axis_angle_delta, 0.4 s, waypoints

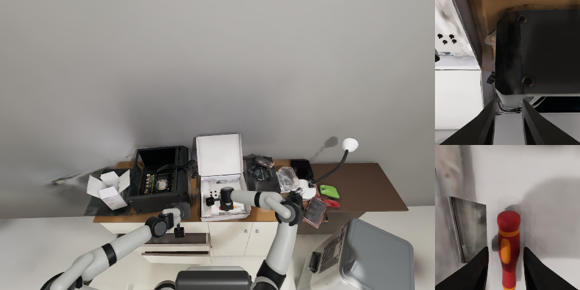R 419 -39 40, -1 0 -100, 100 10 -1, 32. L 339 177 224, 64 6 -76, -9 100 0, 24. Camera -73 -32 1127, 66 4 -75, 2 -100 -3

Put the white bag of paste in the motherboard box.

right position: 0.3 -0.8 9.8; rotation: 0.61 -0.64 -0.47 1.0; gripper: 3.2
left position: 0.0 0.0 0.0; gripper: 2.4
